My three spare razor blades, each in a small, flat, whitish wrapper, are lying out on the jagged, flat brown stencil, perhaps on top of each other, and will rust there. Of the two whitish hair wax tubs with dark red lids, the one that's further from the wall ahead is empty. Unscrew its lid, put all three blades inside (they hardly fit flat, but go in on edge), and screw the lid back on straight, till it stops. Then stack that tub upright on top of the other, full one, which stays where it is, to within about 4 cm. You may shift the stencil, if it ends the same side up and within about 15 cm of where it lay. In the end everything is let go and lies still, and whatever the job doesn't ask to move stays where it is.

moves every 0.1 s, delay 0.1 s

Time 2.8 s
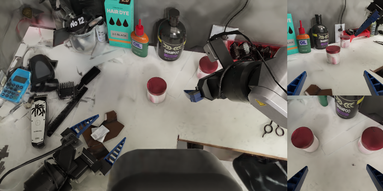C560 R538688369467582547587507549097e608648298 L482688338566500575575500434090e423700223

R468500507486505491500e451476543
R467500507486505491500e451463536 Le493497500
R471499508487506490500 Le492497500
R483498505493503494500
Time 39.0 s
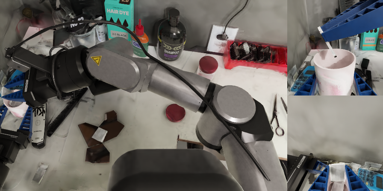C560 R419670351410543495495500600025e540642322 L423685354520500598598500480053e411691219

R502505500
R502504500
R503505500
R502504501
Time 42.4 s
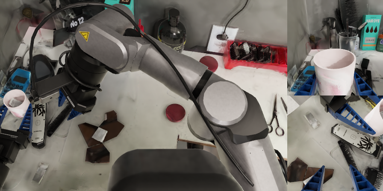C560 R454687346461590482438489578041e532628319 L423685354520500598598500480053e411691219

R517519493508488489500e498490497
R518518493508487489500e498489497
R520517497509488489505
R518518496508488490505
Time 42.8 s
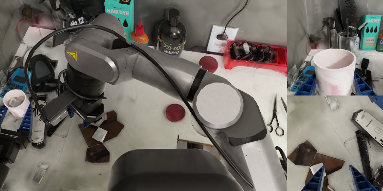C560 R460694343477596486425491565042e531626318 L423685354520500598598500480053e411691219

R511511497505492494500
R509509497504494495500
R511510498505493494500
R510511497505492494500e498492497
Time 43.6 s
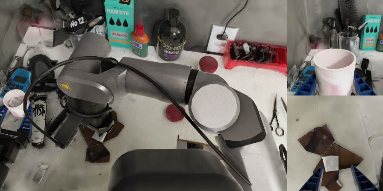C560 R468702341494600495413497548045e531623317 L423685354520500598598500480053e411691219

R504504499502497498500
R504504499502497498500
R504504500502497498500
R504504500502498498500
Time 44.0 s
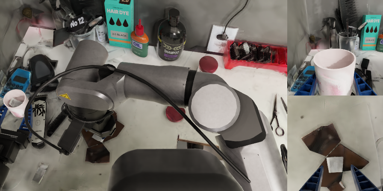C560 R470704340498600498410499544045e531623317 L423685354520500598598500480053e411691219

R504503500502498498500
R502502500
hold
hold
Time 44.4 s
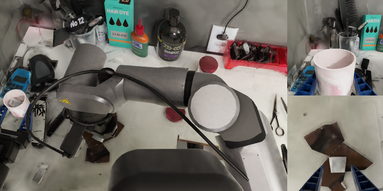C560 R471705340500600500409500542045e531623317 L423685354520500598598500480053e411691219

hold
R500505500
R499509500
R500508499
R500508499
R500508500
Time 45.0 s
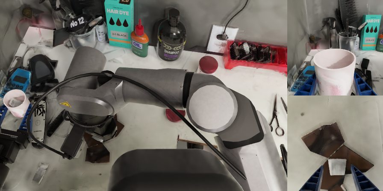C560 R471707340500600500409500542045e531624317 L423685354520500598598500480053e411691219

R500508499
R500505499
R500504499
R500505499
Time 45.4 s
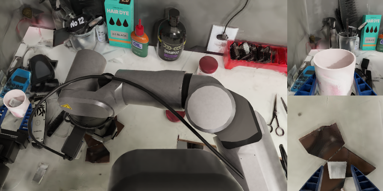C560 R471709340500600500409500542045e530625317 L423685354520500598598500480053e411691219

R500506499
R500505499
R500504499
R500503500
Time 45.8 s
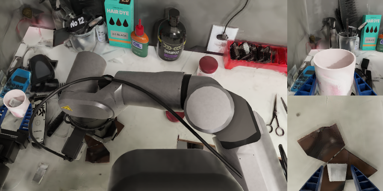C560 R471711340500600500409500542045e530625317 L423685354520500598598500480053e411691219

R501503500
R500502500
hold
R500501500499500500460
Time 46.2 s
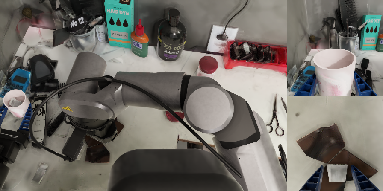C560 R471711340500600500409500542045e530626317 L423685354520500598598500480053e411691219

R501501500499500500460
R501501499500500500469
R500501498500500500469
R500501499500500499469
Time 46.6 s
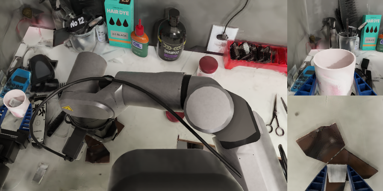C560 R471711340500600500409500542032e530626317 L423685354520500598598500480053e411691219

hold
hold
hold
hold
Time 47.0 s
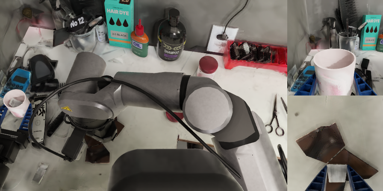C560 R471711340500600500410500543032e530626317 L423685354520500598598500480053e411691219

R498490500
R497480500
R490475503497505506490
R487477505494511511490
R485480508493514512490
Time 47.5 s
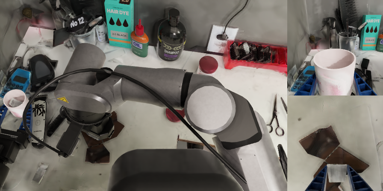C560 R468704340496600497412498547032e530624317 L423685354520500598598500480053e411691219

R483482507492513511490
R482481507492513512490
R483481507492514512490
R483481507492513512490
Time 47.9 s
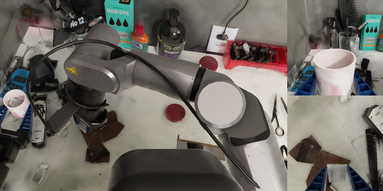C560 R461697342477597488424490564032e533625318 L423685354520500598598500480053e411691219

R483481507493513511490
R483481507493513511490
R482481507492513512490
R483482508492513512490
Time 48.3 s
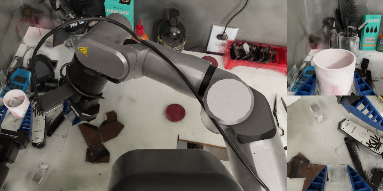C560 R453689344459590484439487578025e536625319 L423685354520500598598500480053e411691219

R484482508493513512483
R484481507493513511500
R483481505492513511500
R500500500500500500500
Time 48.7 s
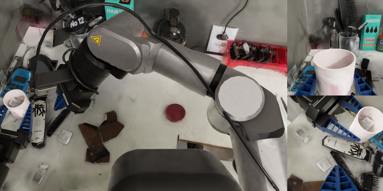C560 R446681347441580484459487590000e540627321 L423685354520500598598500480053e411691219

R500500500500500500500
R494495502498504503500
R497496501
hold
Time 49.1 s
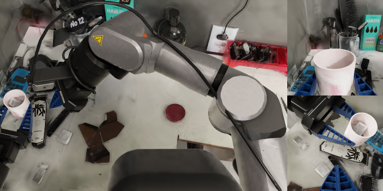C560 R445680348439578485461488591000e541627321 L423685354520500598598500480053e411691219

hold
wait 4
R500507499499507496514 L499500489
R501514497498513493509 L498500479
R501517496499514492510 L497501474
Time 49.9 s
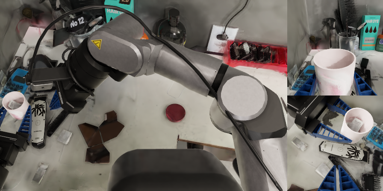C560 R445682347441579488468491594007e541626321 L423685351520500598598500480053e412689216

R502516497499515492505 L496500473
R502516496499514491511 L495500472
R501517497499514491508 L495499472
R500517496499514491512e486500496 L495499474
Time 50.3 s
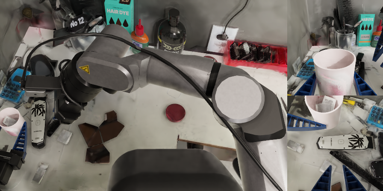C560 R445690346450586499494498600021e538622319 L421686338521500598598500479053e422687207

R501517496499514491508e486503496 L496500475
R499517493498514492512 L497500485
R501518495498514491508 L498499496e499492494
R501509499500507495500 Le492492495
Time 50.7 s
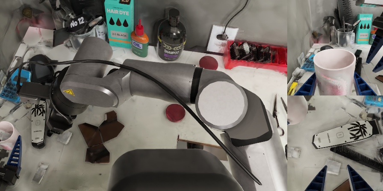C560 R445698344462592505516501599036e532622317 L419685332519500598598500481053e430686202

R500508500500507496508 L502500500
R500510499499510495508e489509498
R500510498500508494505e488511498
R499506497499505498500
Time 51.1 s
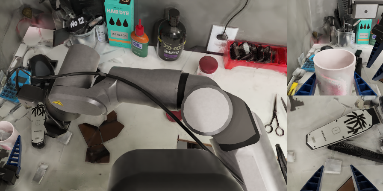C560 R446701343469595509528500596044e527623315 L420685332520500598598500480053e428684201

R500505498499504498508 Le495494497
R501506500499505497507 Le494493496
R500506499500505497500
R500505499500504497500
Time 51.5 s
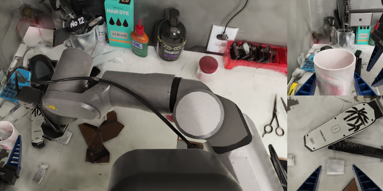C560 R445703343471595509534501594051e525625315 L420685332520500598598500480053e427683201

R501504500500504497500e494509499
R501504500500505497500e495510500
R499504498499503499500
R499502499
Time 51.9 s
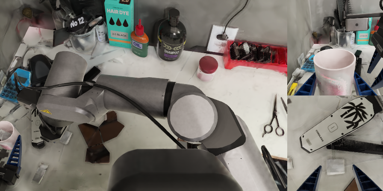C560 R446705342476596510539500592051e522627314 L420685332520500598598500480053e426683201

hold
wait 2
R500505500
R500509500
R501509499
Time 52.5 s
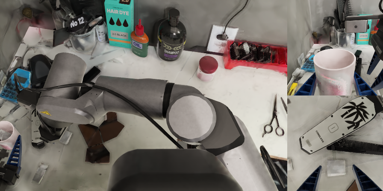C560 R445706342476596510540500592051e522628314 L420685332520500598598500480053e426683201

R501507499
R500508499
R500509499
R500507499
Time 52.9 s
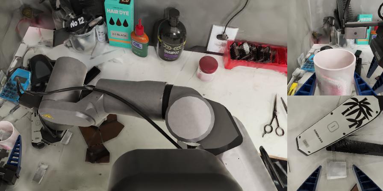C560 R445709342476596510540500592051e522630314 L420685332520500598598500480053e426683201

R500506500e500509501
R499508500e499511501
R499506498
R500503499
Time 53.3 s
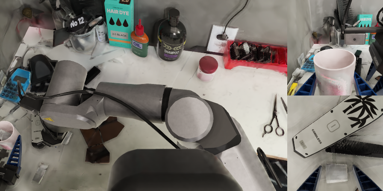C560 R445712342476596510540500592051e522633315 L420685332520500598598500480053e426683201

R500502501
R499503501
R499504501
R500503500
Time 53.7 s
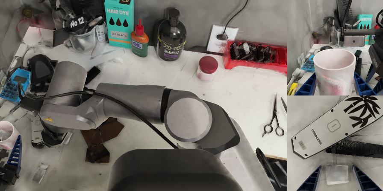C560 R445712342476596510540500592051e522633315 L420685332520500598598500480053e426683201

R500502500
R501501500500500499460
R501501499500500499460
R501501499500499500464
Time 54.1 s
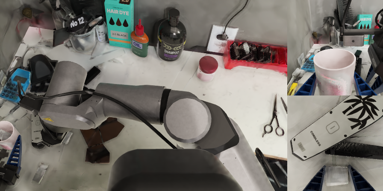C560 R445712343476596511540500592034e521633314 L420685332520500598598500480053e426683201

R501501499500499500467
R501501499500500499467
R501501499500500499467
hold
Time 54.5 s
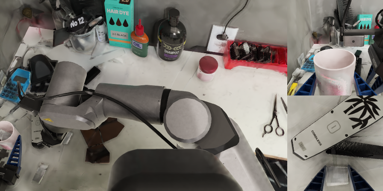C560 R445712342476596511540500592034e521633314 L420685332520500598598500480053e426683201

hold
R501500500
hold
R500500500
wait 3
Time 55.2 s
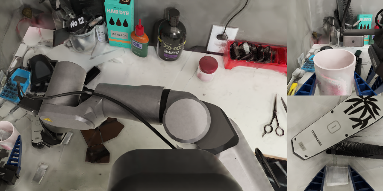C560 R445712342476597510540500592034e521633314 L420685332520500598598500480053e426683201

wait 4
R499489499
R498478499
R492470499501496509490
R490470498502492516490
R492472495502491517490
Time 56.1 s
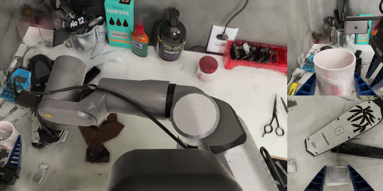C560 R443704341469595510535502593034e525630316 L420685332520500598598500480053e426683201

R491473493502491516490
R489472493502491516490
R489472494502491517490e530510510
R490472494502491517490e529514509
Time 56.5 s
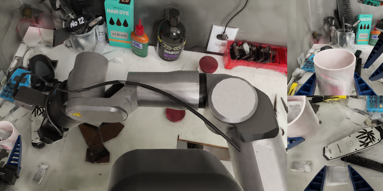C560 R439693338447585507521505598034e539628321 L420685332520500598598500480053e426683201

R490473493501491517490
R489472493501491517490
R490472494501492517490
R490473494501492517490
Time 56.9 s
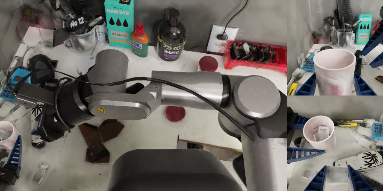C560 R435682335428569501506505600034e549634323 L420685332520500598598500480053e426683201

R490474494501491517490
R489476495501491517490
R489478496500492517490
R483480496499495516490
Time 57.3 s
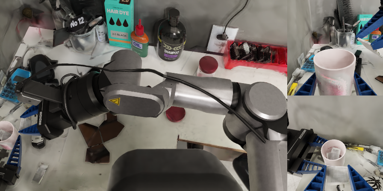C560 R430672332413548489488500599034e553644324 L420685332520500598598500480053e426683201

R478481496498498515490
R472487494498499515490
R471494496497501513490e481531493
R475498497497501510490
